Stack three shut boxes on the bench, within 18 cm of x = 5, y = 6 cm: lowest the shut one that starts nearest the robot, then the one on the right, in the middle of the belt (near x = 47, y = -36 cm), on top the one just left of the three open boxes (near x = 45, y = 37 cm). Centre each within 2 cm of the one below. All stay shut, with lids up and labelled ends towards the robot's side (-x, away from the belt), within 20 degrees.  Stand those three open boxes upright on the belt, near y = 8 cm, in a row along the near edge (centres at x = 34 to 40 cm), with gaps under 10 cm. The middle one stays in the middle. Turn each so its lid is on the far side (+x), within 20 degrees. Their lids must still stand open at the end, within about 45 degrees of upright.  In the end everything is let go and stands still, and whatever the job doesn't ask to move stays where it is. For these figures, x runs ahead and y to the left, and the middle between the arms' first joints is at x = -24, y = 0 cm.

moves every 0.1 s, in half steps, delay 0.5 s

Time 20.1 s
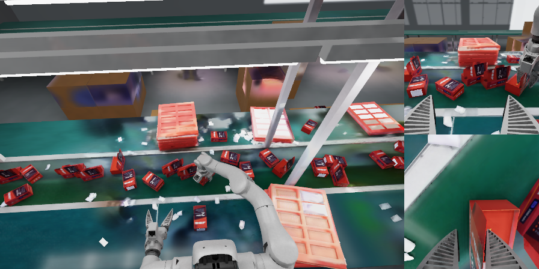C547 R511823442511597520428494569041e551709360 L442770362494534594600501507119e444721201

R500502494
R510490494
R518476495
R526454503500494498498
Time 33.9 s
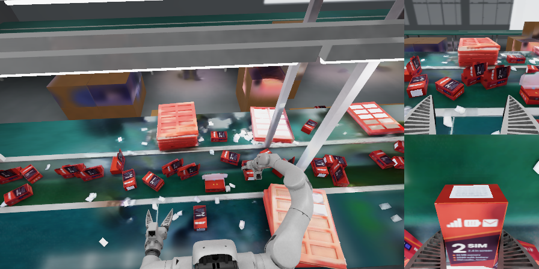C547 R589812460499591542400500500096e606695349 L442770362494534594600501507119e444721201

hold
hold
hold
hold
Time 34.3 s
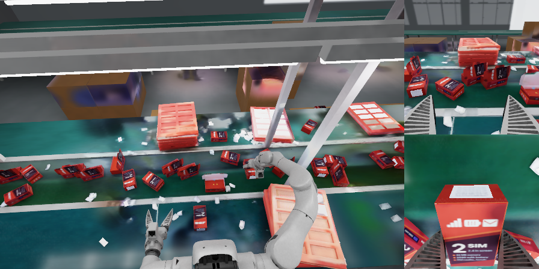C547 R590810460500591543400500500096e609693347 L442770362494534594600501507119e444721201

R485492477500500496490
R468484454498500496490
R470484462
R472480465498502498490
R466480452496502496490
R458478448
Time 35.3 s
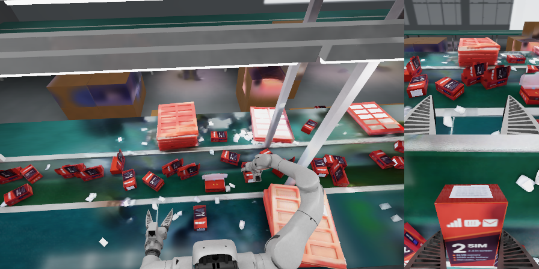C547 R583806448504592540400505499096e613689344 L442770362494534594600501507119e444721201

R454482448e511504488
R453488446
R452486448
R450484450498502502490
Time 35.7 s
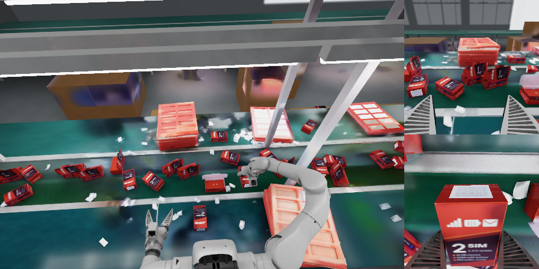C547 R575802437505592538400506499096e616686341 L442770362494534594600501507119e444721201

R450486452
R446484455
R442486453
R444488453
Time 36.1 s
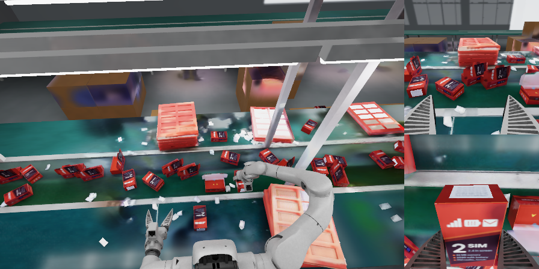C547 R566799427506592538400507500096e617685339 L442770362494534594600501507119e444721201

R442490453500500504490e494508510
R440494453e489508512
R444500449
R440500451498500504490
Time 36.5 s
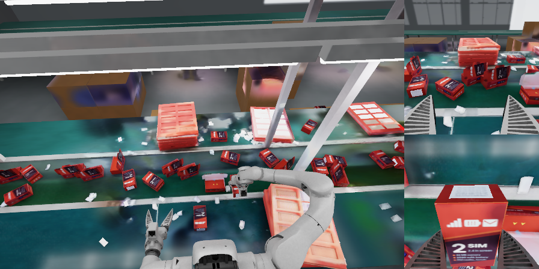C547 R556797417506593537400507501096e617685339 L442770362494534594600501507119e444721201

R438502453
R442504455
R440506455500500502490
R436508455502500504490e456488534
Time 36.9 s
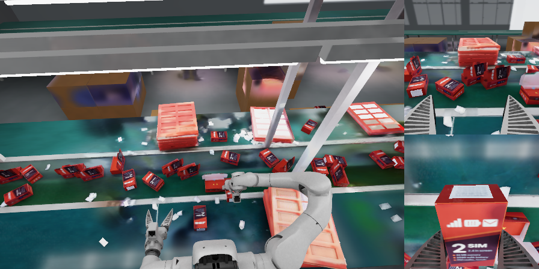C547 R545795408505593537400505501095e614685342 L442770362494534594600501507119e444721201

R438510455e450482536
R438510459502498502490
R438512459
R438514457500498502490
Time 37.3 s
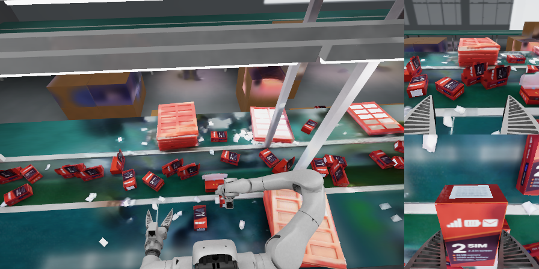C547 R533794400503593537400503501095e608685347 L442770362494534594600501507119e444721201

R438518457500500504490e426490534
R438522457e416486534
R440516465504498500490
R440520465
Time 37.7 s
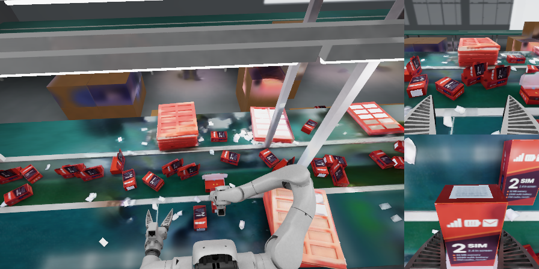C547 R521796392502592539400501501095e598684354 L442770362494534594600501507119e444721201

R446524465502500500490
R453522472504500500490e417496514
R461520476e422482508
R479510489
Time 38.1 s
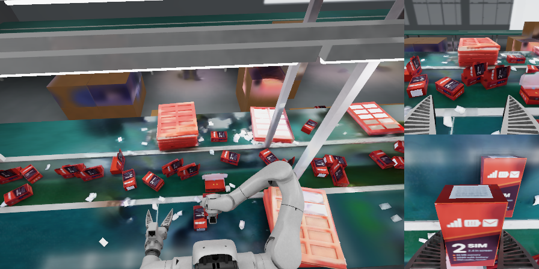C547 R509799385500592540400500501095e584685360 L442770362494534594600501507119e444721201

R488514495
R496520496502502500490e466492500
R496524494e462490500
R494514500
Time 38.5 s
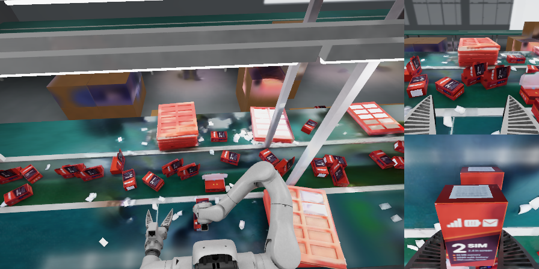C547 R499804379500591541400500501095e571686363 L442770362494534594600501507119e444721201

R496512500
R500514498
R500516496500502498490e474498499
R498514496e472494499
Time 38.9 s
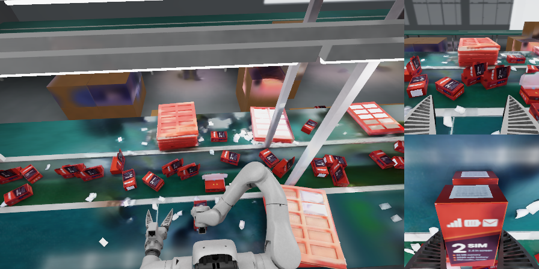C547 R497807378500591542400499501095e564685363 L442770362494534594600501507119e444721201

R496510500
R502506502
R504504500
R504504500
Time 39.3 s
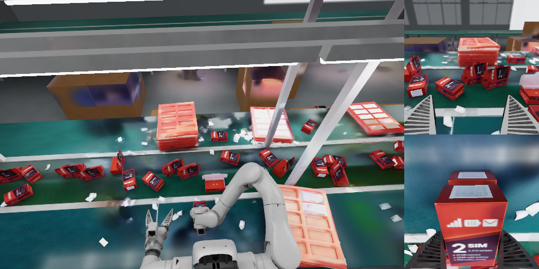C547 R497809377500590543400500501095e560685363 L442770362494534594600501507119e444721201

R504504500
R504504498
R504504498
R502504498
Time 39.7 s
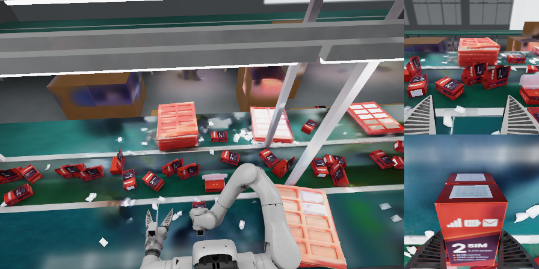C547 R496810377501590543400500501095e557685363 L442770362494534594600501507119e444721201

hold
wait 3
R500500500502500500524
R500500500502500500524
R500500500500500500522
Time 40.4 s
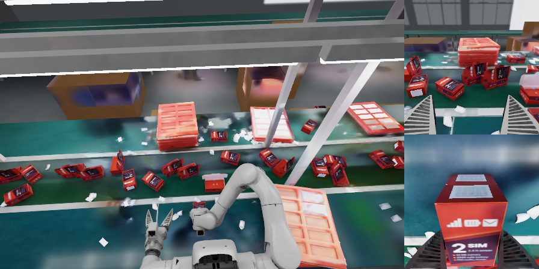C547 R496810377501590543400500501095e557685363 L442770362494534594600501507119e444721201

hold
hold
hold
hold
R499476488 L493510522497508514500
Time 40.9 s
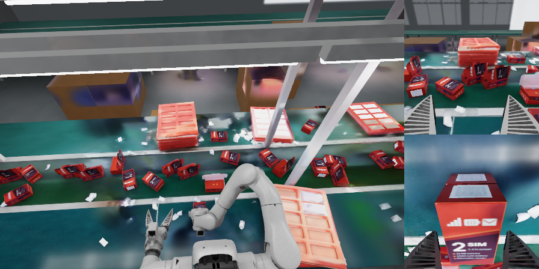C547 R496811377501590544400500502117e557685363 L442770362494534594600501507119e444721201

R499452476 L484520543495516528500
R503438474496500506500 L485520555494520534500
R509436476492498510500 L487516555496520536500
R514454493492498510500e560450493 L487516555496520536500
R516472509494498510500e561462491 L485518553494522534500
R519480515496498508500 L485516551494522534500
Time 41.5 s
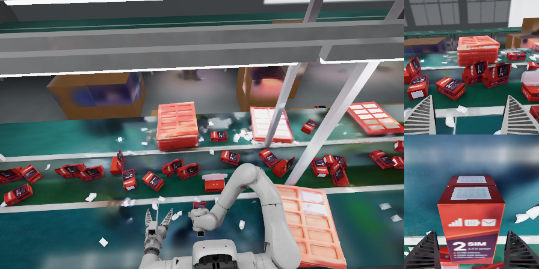C547 R496807374501590543400500501118e559682363 L440773365495536593599510502119e439726205

R519484511494500508500 L485516551494520536500
R517484511494500510500 L486516549492520536500
R517482513494498510500 L486514547492522534500
R519482515494498508500 L484514545492522534500
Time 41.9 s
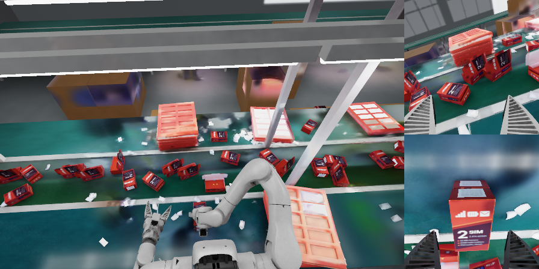C547 R498798372494592538400494499118e569675361 L437778375499539592593534487119e424737216

R521482517496500508500 L484514543492522534500
R523482519496500506500 L484514543492522534500
R525482519496498506500 L482512543492522534500
R525482521496498506500 L484512541492524534500
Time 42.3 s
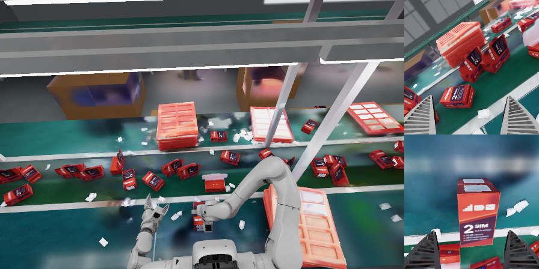C547 R501796373488594533401488499118e581671359 L434782384502544590579554472119e408739231

R523480521498500508500 L486512539492524534500
R523482523498500508500 L488510537492524534500
R523482521496500506500 L488508537492526534500
R525482523 L488508535494526532500
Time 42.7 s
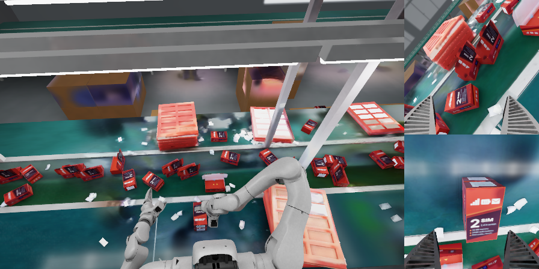C547 R506794375484594529401484498118e593669353 L430786391505550586560568457119e394735245

R525484523500500504500 L486510533494526532500
R523486521498498506500e542508468 L488510531492526532500
R523484521498500506500e540510468 L488508533492528532500
R525486521498500506500 L486504533493528530500
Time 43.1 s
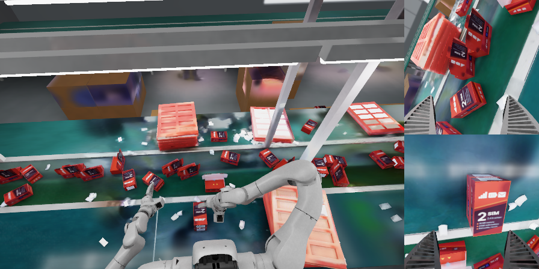C547 R511791378480595525402480498118e604667347 L427790398507557582535575444119e385726259

R525486521 L486504531493528530500
R525486523500500504500 L487504529495528530500e498478542
R525486523 L486502531495528530500e500492536
R525486521498500504500 L488500533495528526500
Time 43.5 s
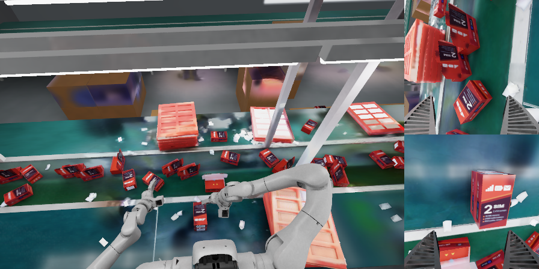C547 R516789382477594524403477498118e611667341 L424793403510563577507576436119e381716270

R525486521 L486490537497530528500
R525488523500500504500 L482490533497530530500e502498534
R525488521 L482484537497528528500e503522528
R525488521498500504500 L492494534497528524500
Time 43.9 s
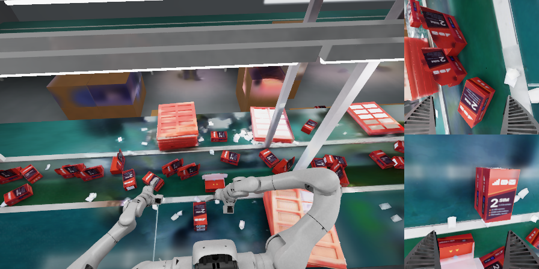C547 R521787386475594522403475497118e616668336 L422797407511571570479570432119e379708280

R525488521 L492488536497530524500
R527490521e515516483 L490488532497530524500e506524532
R525490521500500502500e515516483 L490486534497532522500e508530532
R525490521 L497500526495532522500
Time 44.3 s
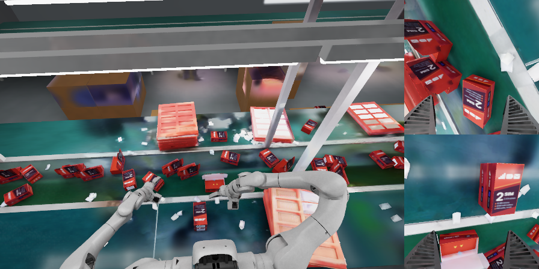C547 R526786389473594521404473497118e620669332 L418798412511577563452560436119e379707288

R525490519500500504500 L495496526497532522500
R527492519 L493492528497532522500
R527492521 L493492526497532522500
R525492521500500502500 L495490528497532520500
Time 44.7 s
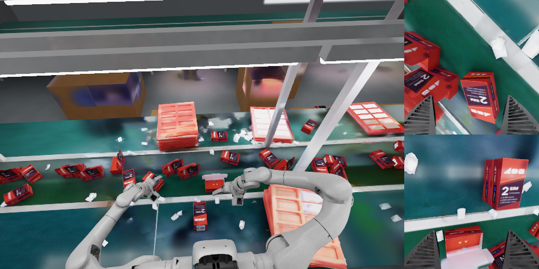C547 R532784393472594520404471497118e622671329 L415799416511581558429547447119e381711295

R525492519 L495492526497532520500
R527492519498500502500 L497492524497532520500
R527492519 L499494522495534520500
R527494519 L499494520495534520500
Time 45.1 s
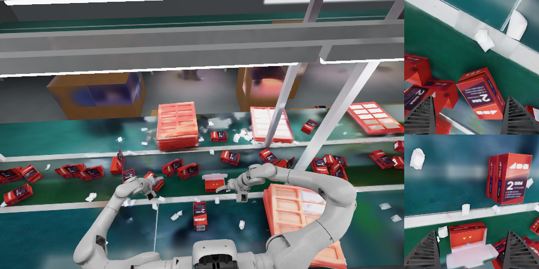C547 R537783397470593520405470497118e624672326 L413800420510585551412532464119e383712303

R527494519500500502500e506512494 L499492522497534520500
R527494519e506514494 L499494520495534518500
R525494519 L501494516495534518500
R525496519 L501492516495534518500
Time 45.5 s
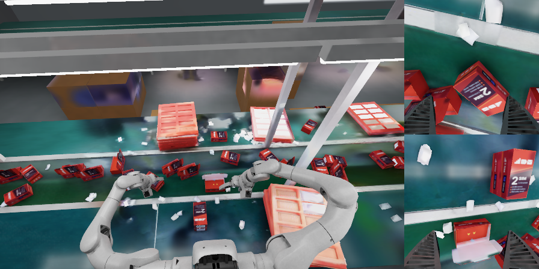C547 R542782400469593518405469498118e625673325 L411801424508589545402517485119e385711312

R525494519 L499494516495534518500e512450539
R525494519 L499492518495534518500e512444537
R523494519500498502500 L488474531501532518500
R523494519 L495478526499532516500
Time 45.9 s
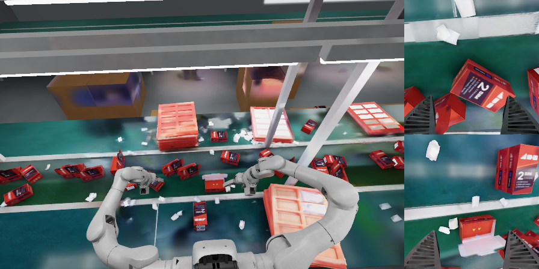C547 R548781404469593518405468498118e625674325 L409801428506592540400502510119e389708321

R525496519 L503486520497534516500
R525496519 L503486522497536516500
R525496519 L505486522497536514500e521452527
R525496517 L503484522497534514500e521454527
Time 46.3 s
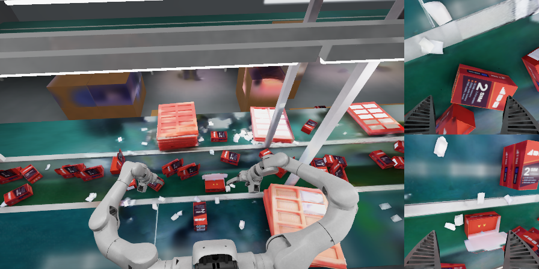C547 R553781408468593518405468497118e625675325 L408802430502594534407490534119e392700328

R525496517 L498474532499534516500
R525498517 L503482526497536516500
R525498517498500500500 L503490520497536516500
R525500517 L503490516497536514500
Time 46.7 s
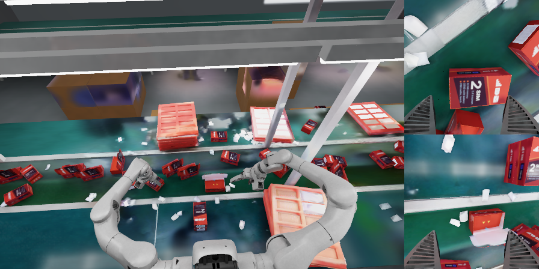C547 R559780411468593518405468497118e625675326 L408804431499596528420483557119e396694334

R525500517e493512514 L503494514495536514500
R525502515 L501494514493536516500
R527504513498500500500 L501494514493536516500
R527502515496500498500 L503494514495536514500
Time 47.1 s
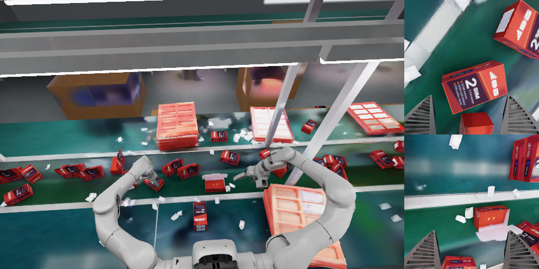C547 R565780414468593517405468498118e624676327 L407802435494596526440476576119e400688338

R525502515 L501496512493536514500
R525504513498500498500 L500498508491536516500e533468522
R525504513498500498500 L502496510493536516500e537466524
R525504513496500498500 L509482524495536512500
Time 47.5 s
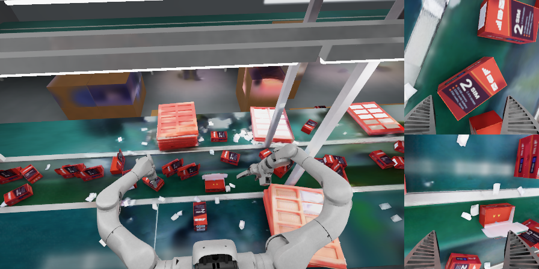C547 R571781418468593517405468498118e623677329 L408803437490597522464475590119e404685341

R527504513 L505488518495538514500
R527504513496498496500 L502498508491538516500
R525504511 L502500506491536514500e541480520
R524506509496500496500 L502500506491536514500e547478522
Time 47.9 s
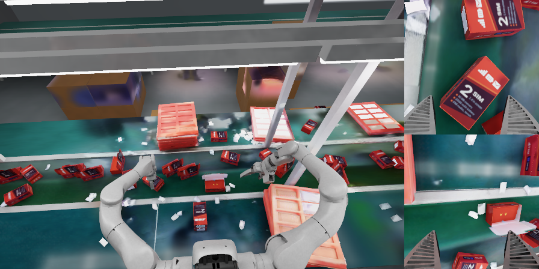C547 R577782420470594515405470498118e621677333 L408804437484597519490479597119e408682345

R526506509494500496500 L509486518493536514500
R522504509494498496500 L507492516491534512500
R518504507 L502500506491528512500
R514504505496500498500 L500504500494522510500e539492514
